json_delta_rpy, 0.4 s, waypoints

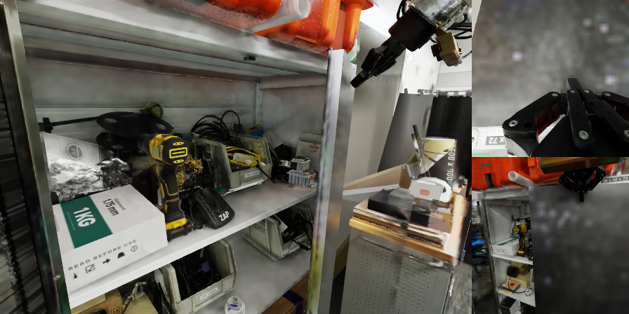R 566 -119 668, 69 17 -70, -23 97 0, 2. Camera 167 442 603, 86 -46 -21, -47 -88 1

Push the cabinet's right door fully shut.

{"arm": {"position": {"x": 24.9, "y": 29.8, "z": -12.0}, "rotation": {"roll": 0.2, "pitch": -2.4, "yaw": 0.2}}}
